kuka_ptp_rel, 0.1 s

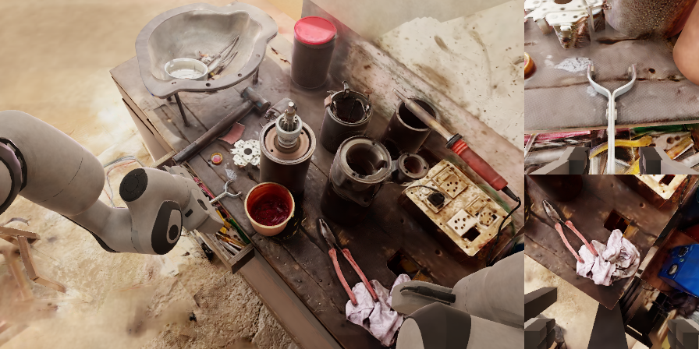R joints 0 -39 1 -160 -1 121 44, 324 -304 301, -1 -2 -100, 4 -100 2, 78. L joints 28 39 -34 -144 -6 199 92, 499 214 28, 36 -29 -89, -60 -80 2, 35. Camera 177 -44 912, 44 14 -88, 30 -95 0

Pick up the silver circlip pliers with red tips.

L: PTP_REL {A1 0.00, A2 0.06, A3 0.00, A4 0.01, A5 -0.01, A6 0.04, A7 0.02}
L: GRIP(34.6)
